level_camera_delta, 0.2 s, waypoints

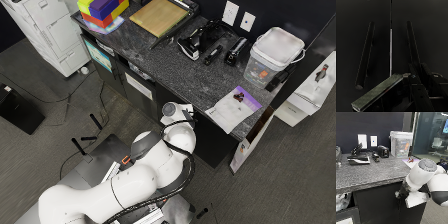R 106 1211 600, 29 89 35, -77 0 64, 13. Camera 1060, 0 89 46, 100 0 0

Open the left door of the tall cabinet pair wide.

R482498482498512502487
